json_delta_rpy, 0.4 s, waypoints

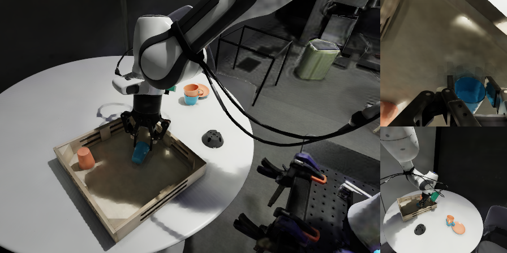R 622 82 30, -9 27 -96, -95 -32 0, 40. Camera 323 442 542, 30 -67 -68, -87 -48 10

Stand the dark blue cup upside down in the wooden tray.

{"arm": {"position": {"x": 0.2, "y": 5.6, "z": -7.7}, "rotation": {"roll": 1.3, "pitch": 0.8, "yaw": -0.8}, "grip": 0.69}}
